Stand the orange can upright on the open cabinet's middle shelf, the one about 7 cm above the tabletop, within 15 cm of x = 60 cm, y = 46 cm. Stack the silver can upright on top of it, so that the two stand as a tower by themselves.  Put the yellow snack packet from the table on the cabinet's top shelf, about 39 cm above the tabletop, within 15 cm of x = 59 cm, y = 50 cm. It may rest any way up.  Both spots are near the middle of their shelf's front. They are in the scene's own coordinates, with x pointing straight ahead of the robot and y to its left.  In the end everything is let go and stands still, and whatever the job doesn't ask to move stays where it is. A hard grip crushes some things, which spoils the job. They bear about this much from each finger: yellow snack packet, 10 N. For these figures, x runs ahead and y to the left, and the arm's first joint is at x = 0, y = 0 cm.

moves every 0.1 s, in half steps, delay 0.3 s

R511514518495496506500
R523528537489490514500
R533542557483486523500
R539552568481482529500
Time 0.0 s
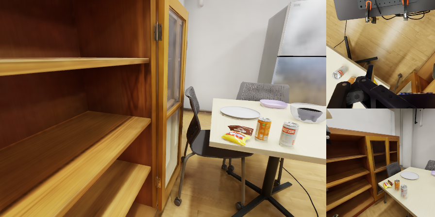C518 R560477319522597506406523475088e613424218

R536554566480482530500
R534554565480482530500
R531554565480482530500
R530552564482482531500
R532554568483482530500
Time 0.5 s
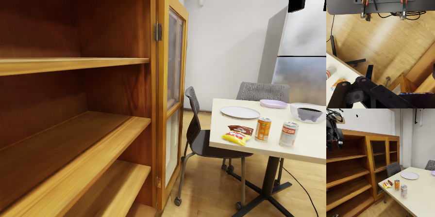C518 R567484329510599498406509466088e614421224

R532554571485482531500
R533554574486482529500
R522536558491488523500
R523534559493488522500
R524534565496488522500
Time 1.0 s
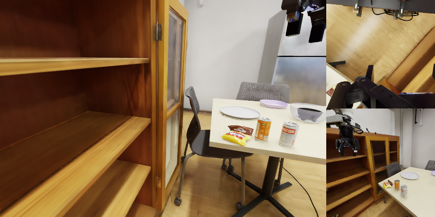C518 R574495341494599487411488457088e614417235

R531540573497488525500
R527532562497490520500
R530538564499492519500
R532540568501492518500
R537546574505492521500
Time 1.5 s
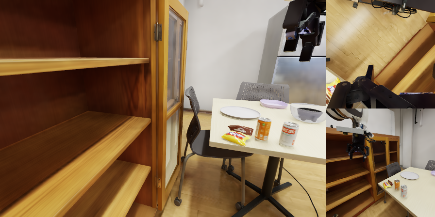C518 R580503350482597481416475451088e613414247

R531536563504494518500
R534540565505496516500
R535544568508496516500
R540550574511496518500
R534540562509496514500
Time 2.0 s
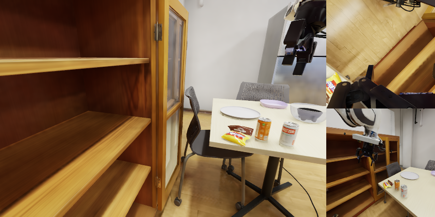C518 R587512360473594481422467448088e611413258

R538544563512498514500
R537546567515500513500
R543550574518500516500
R538540560516500512500
R541544562519502511500
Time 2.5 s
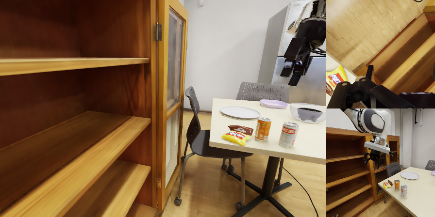C518 R593521371465592486426463444088e608413269

R541548565522502511500
R545554570526504512500
R540544557521504508500
R542548558524506508500
R544550562528506509500
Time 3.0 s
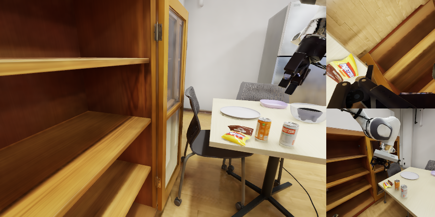C518 R599529379458591495428464441088e607415278

R548556570533508509500
R540544550524506505500
R543550549526508505500
R544550555532510504500
R543546556534512505500
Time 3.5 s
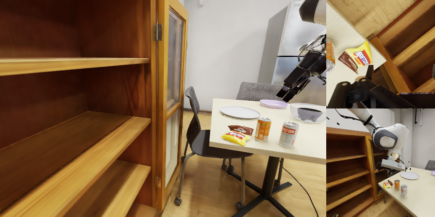C518 R606539389453588511427469439088e605417286

R547556554536514504500
R548562556540516502500
R540550547534514501500
R544554548536516499500
R543552549537516500500
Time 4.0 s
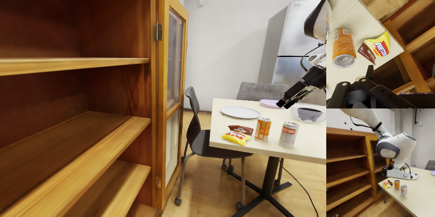C518 R613548398451582531423477440088e605421295

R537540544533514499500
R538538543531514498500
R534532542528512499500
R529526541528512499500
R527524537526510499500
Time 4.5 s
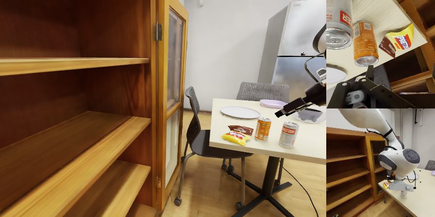C518 R619558405454572552418487445088e605426304

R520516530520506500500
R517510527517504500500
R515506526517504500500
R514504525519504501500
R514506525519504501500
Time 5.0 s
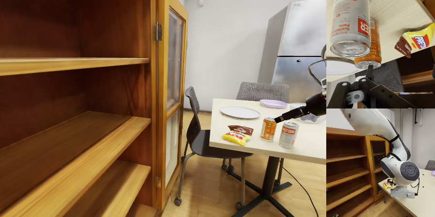C518 R623564409459566563414495450088e606430310

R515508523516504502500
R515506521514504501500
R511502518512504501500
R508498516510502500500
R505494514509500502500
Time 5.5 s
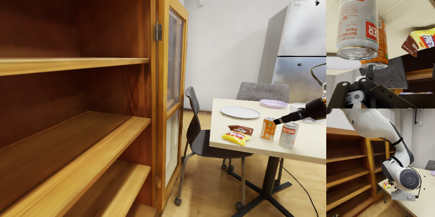C518 R625566411461561569412498452088e607432312

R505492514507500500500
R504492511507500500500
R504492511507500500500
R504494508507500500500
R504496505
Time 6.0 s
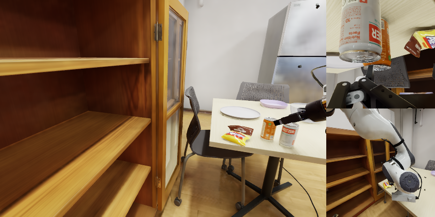C518 R626567412462560571412499453088e608434313

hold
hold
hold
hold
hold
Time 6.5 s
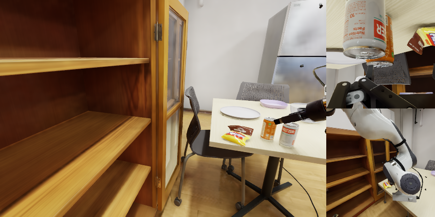C518 R626566413462557573412500453088e609434314

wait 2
R513494509492492497500
R524488518489486494500
R532484524486482492500
R533488519488486493500
R531496515485488494500
R526504512485490494500
R523506509485490494500
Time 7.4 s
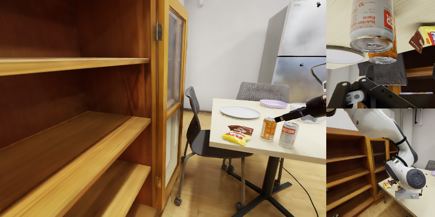C518 R628564416458559569415502447088e609434314

R523506509486490495500
R523506509486492495500
R523504509488492496500
R523502509488492496500
R516502505490494497500
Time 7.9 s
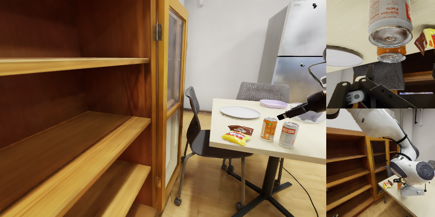C518 R632563419456564563419502441088e610436315

R512502501490496500500
R507502498492498501500
R505500496493498502500
R506500495494498501500
R506498495494498501500
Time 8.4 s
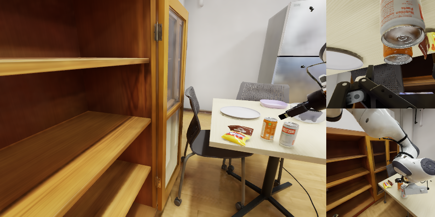C518 R634564421455567559421502438088e610437317

R505498496
hold
hold
hold
hold
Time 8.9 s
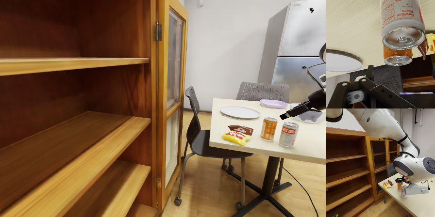C518 R635564420455568558422501438087e611438317

hold
R489516512
R479532525
R469544535
R468550541
R476540537
R481534536
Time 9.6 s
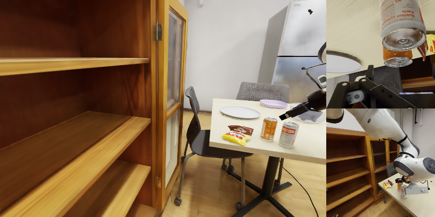C518 R634565421454568556422500437087e610439318

R486526532501506498500
R489522532503506500500
R491516526502506497500
R493516522502506497500
R495516521502506497500
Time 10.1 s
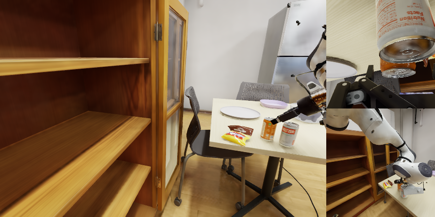C518 R629572426452568555424498436087e609444323

R493516522502508497500
R493516522502508497500
R493518522502508497500
R496514519502506497500
R499510514502506497500
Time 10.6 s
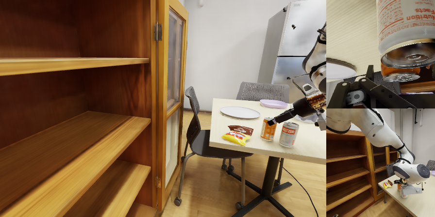C518 R627574428452568555424498435087e609447325

R501506513502508497500
R502504511502508497500
R501502508502508497460
R501502508501506496460
R500502507501504496460
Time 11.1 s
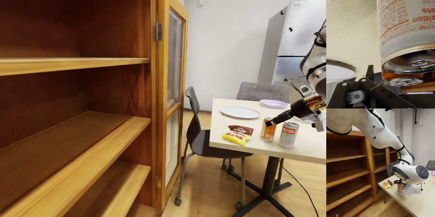C518 R626576429452568555424498435087e609448326

R499502504502502497460
R500500503501502498460
R501500498501500498460
R501500498501500498460
R501500498501500498460
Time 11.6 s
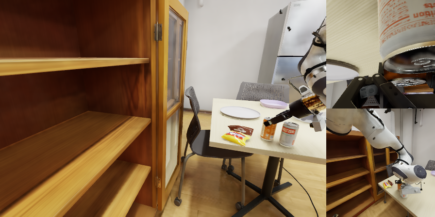C518 R626576430454568557422499438058e608448326

hold
hold
hold
hold
hold
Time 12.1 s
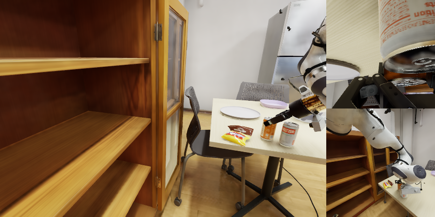C518 R627576431455568557421500438058e608448326

R501500496
R501500496
R501500496
R501500496
R501500496
R501500496
R501500496
R495474494
R490448490
R475414484500496500490
R459384482500494503490
R438382477500490503490
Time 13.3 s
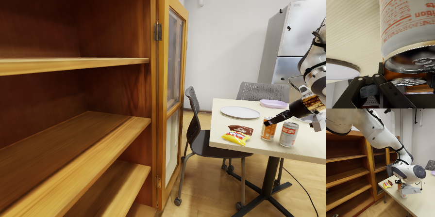C518 R627576430456569558421500439058e608447325

R422392467499486504490
R417412461496484505490
R410434456495482506490
R408448457495482506490
R404454459496480505490
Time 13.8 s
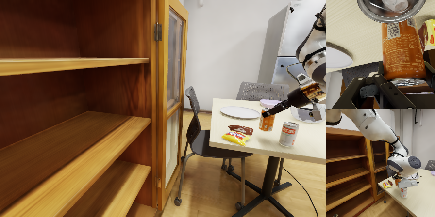C518 R619563428454569556425503434058e605438318

R428460469496486505490
R427458471498484503490
R424456471499482504490
R415454467499480504490
R432458475499484504490
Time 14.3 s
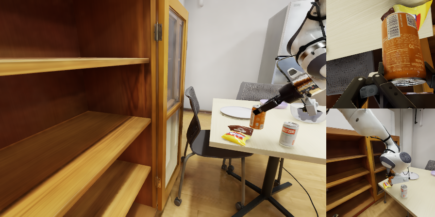C518 R603558420447569549433502426058e602432312

R429458472499484504490
R424458471500484503490
R415458467500480503490
R432460475499484502490
R429460475499484502490
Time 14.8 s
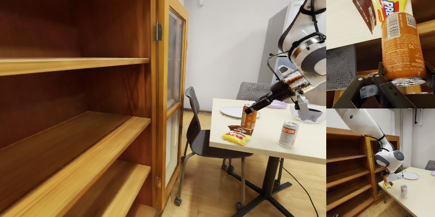C518 R591555416443569544439501420058e600429308

R427462474499486502490
R415462470499486504490
R433466476498488503490
R429466475498488503490
R425466474499488502490
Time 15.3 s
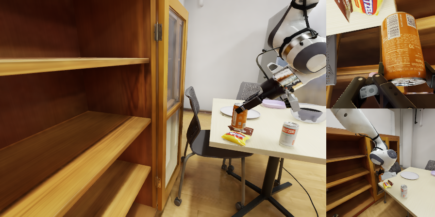C518 R577553411439569539448501415058e597426304

R415466470499488502490
R432468477498492503490
R428468477499492504490
R425468477499494504490
R415468474498494506490
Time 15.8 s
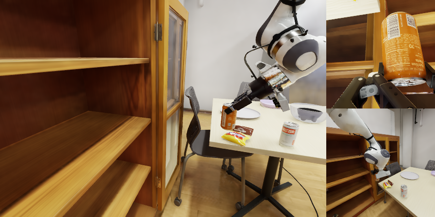C518 R563552405436569533455501411058e594425301

R430468483498496506490
R424470481498498506490
R421472482498500506490
R411472479498498506490
R426472485498500506490
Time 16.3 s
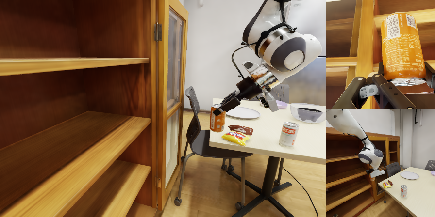C518 R550551400435570529461502408058e592424299

R423474486500500507490
R422474485500500507490
R410474481500500507490
R428474487500500507490
R423476486500498507490
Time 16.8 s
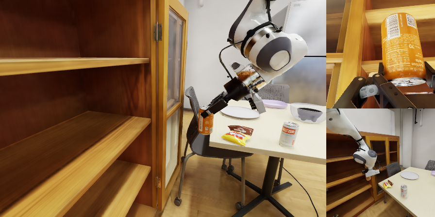C518 R537552395434570527463501407058e588423298

R419478488500498507490
R409480485500498507490
R425480494
R418482494
R412482498501498506490
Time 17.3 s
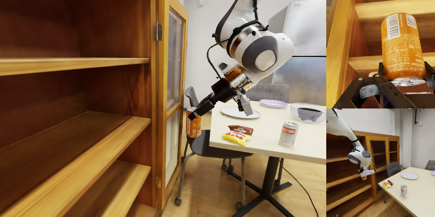C518 R524552389433570525465501406058e585423296

R401484496
R416484506
R412488505501498506490
R408490504500498507490
R396490503500498507490
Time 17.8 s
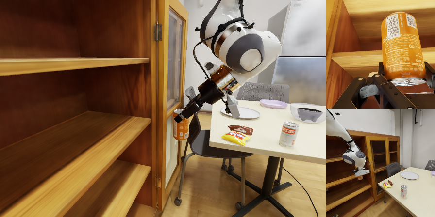C518 R509552382433570524468501405058e581424295

R414490509500500507490
R408490507500500507490
R405490504500500507490
R393488501500500507490
R409488505500500507490
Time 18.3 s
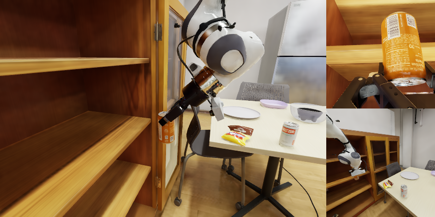C518 R498552378432570522471501404058e576426295

R405488504498500506490
R402490505498502506490
R395490504497502508490
R384490499497502508490
R378492497497502508490
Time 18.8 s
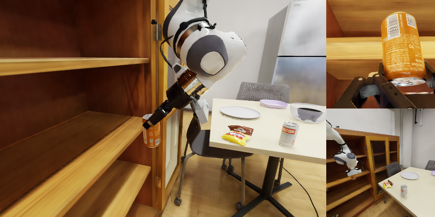C518 R485553373432570520473502404058e571428296

R392492502497504508490
R390492501497506508490
R389492503497506508490
R406492510496506509490
R402492508496506509490
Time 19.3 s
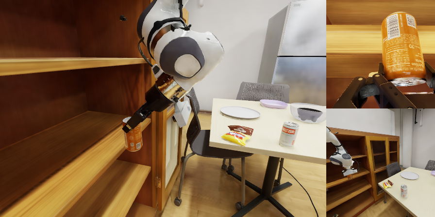C518 R470554368432571519476502403058e564432296

R407492508496506509490
R411490509497506508490
R417496511497506508490
R424500511497506508490
R434502516497506508490
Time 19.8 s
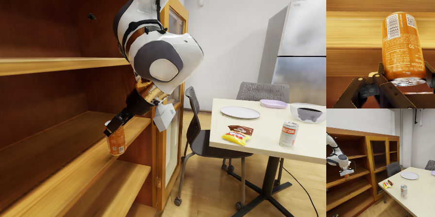C518 R457555364432570519476502403058e558436297

R443502517497506508490
R449498519497506508490
R457498521497506508490
R462498522496506509490
R466500519496506509490
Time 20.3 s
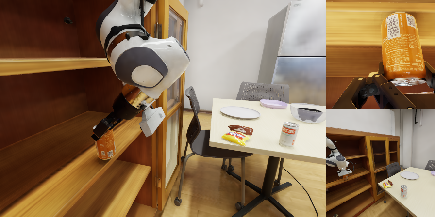C518 R449558362432571519476502403058e554441297

R467502521497506508490
R469500519498504509490
R471500519500502507490
R474500518500502507490
R474500518500502507490
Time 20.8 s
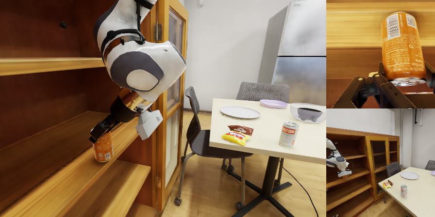C518 R447560362432570519474501403058e552443298

R474500518500502507490
R474500518
R478500516
R483500513
R488500509
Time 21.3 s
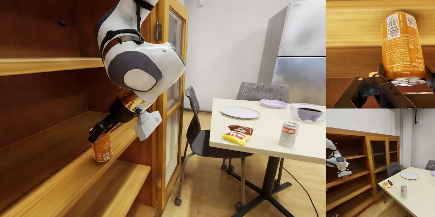C518 R446560363431570520473501404058e551443298

R492500504
R494500501
hold
hold
hold
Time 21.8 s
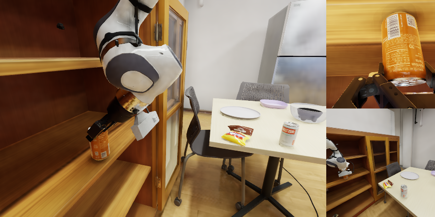C518 R444559365430568520472500404058e550445298

hold
R502500497498498499530
R502500497498498499530
R502500497498498499530
R501500498500500497523
